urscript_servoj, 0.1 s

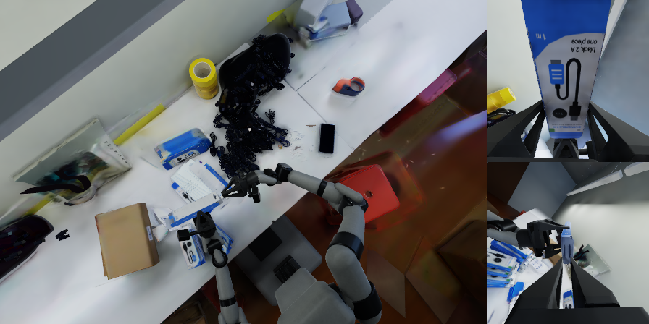R joints -15 46 -30 -99 14 -48 -35, 458 -42 311, 23 96 13, 71 -26 65, 13. L joints 13 29 -24 -118 93 -12 -42, 484 67 324, 68 -32 66, -68 8 73, 61. Camera 392 -71 1295, 11 -10 -99, -66 -75 0
servoj([-0.2592, 0.8005, -0.5263, -1.7277, 0.2516, -0.8298, -0.6070]) # right
rq_move(219) # right
servoj([0.2255, 0.5095, -0.4168, -2.0613, 1.6295, -0.2139, -0.7255]) # left
rq_move(82) # left

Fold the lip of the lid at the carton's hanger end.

servoj([-0.2401, 0.7989, -0.5285, -1.7533, 0.2067, -0.8250, -0.5736]) # right
rq_move(216) # right
servoj([0.2228, 0.5092, -0.4121, -2.0548, 1.6297, -0.2097, -0.7386]) # left
rq_move(125) # left
